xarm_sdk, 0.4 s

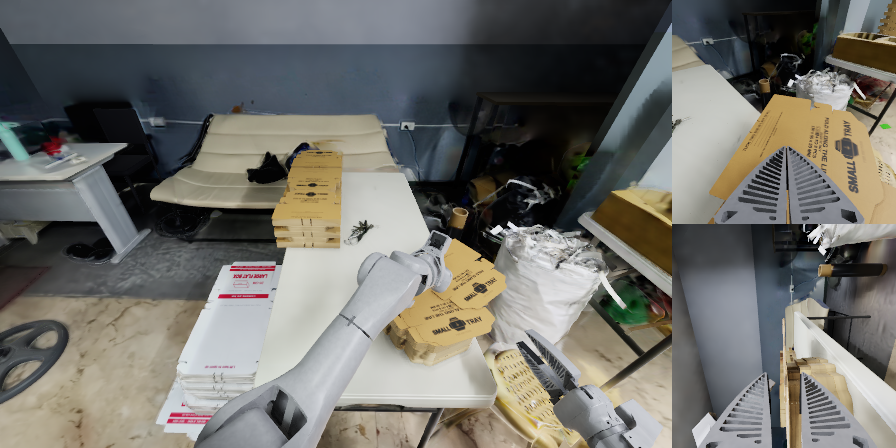R 397 -421 127, 98 21 0, 0 0 -100, 41. L 594 -271 169, 63 -53 -57, -65 -76 0, 0. Base. Camera 52 25 716, 81 0 -59, 0 -100 0
right.set_servo_cartesian([397.5, -420.9, 127.4, -90.1, 0.2, -77.7])
right.set_gripper_position(287)
left.set_servo_cartesian([594.2, -271.1, 168.7, -179.9, -55.2, -40.3])
left.set_gripper_position(0)
base.move(0.0, 0.0, 0.0)

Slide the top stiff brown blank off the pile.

right.set_servo_cartesian([397.5, -421.2, 127.1, -90.1, 0.1, -77.7])
left.set_servo_cartesian([604.2, -277.4, 149.2, -180.1, -54.5, -39.6])
base.move(-0.2, 0.0, 0.0)
